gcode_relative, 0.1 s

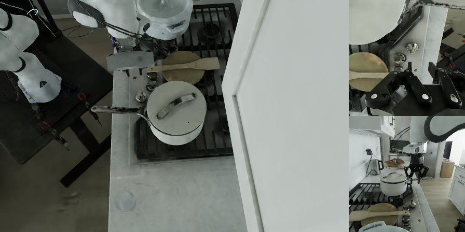R 464 213 193, 0 0 -100, -66 -75 0, 39. Camera 961 -126 983, -31 34 -89, 75 66 -1

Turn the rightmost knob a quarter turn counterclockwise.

G91 G1 X0.3 Y-0.1 Z-0.2 A0.0 B0.0 C0.0 S37.8
